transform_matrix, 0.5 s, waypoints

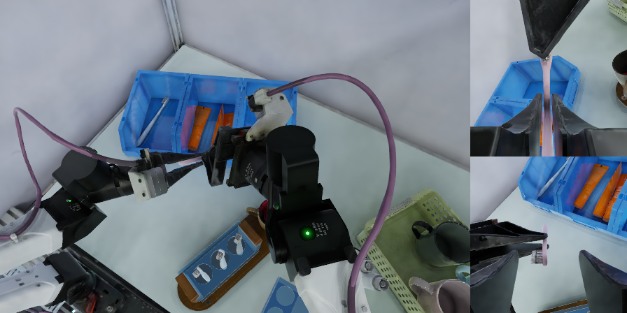R 347 125 293, 38 85 -37, 74 -52 -42, 61. L 330 171 247, 72 -69 2, -59 -64 -49, 9. Camera 149 -28 770, 38 24 -89, 52 -86 -2
right matrix: 0.553 0.741 0.381 0.347 0.114 -0.520 0.846 0.125 0.825 -0.425 -0.372 0.293; gripper: 0.061
left matrix: -0.354 -0.595 0.722 0.330 -0.339 -0.638 -0.692 0.171 0.872 -0.489 0.024 0.247; gripper: 0.009

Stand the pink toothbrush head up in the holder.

right matrix: 0.554 0.740 0.380 0.347 0.115 -0.521 0.846 0.125 0.824 -0.425 -0.374 0.292; gripper: 0.021
left matrix: -0.352 -0.596 0.722 0.330 -0.339 -0.638 -0.692 0.171 0.872 -0.488 0.023 0.247; gripper: 0.000
